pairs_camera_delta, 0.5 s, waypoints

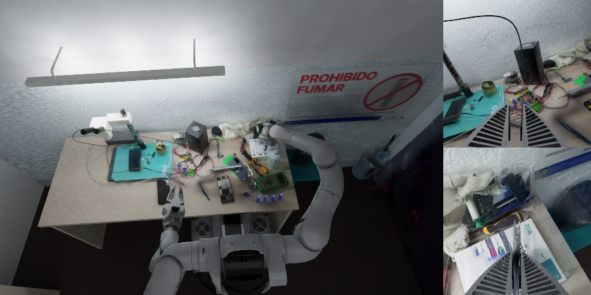R 281 -31 1537, 17 13 98, 94 28 -20, 10. L -222 208 1274, -3 -59 81, 97 19 18, 18. Camera 1367, -2 -53 -85

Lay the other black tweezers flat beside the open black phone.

R: position x=-128 y=+21 z=-139 rotation rx=-0.3 ry=-16.5 rz=-25.0 grip=-4 | L: position x=+0 y=+0 z=+0 rotation rx=+0.0 ry=+0.1 rz=+0.1 grip=+1
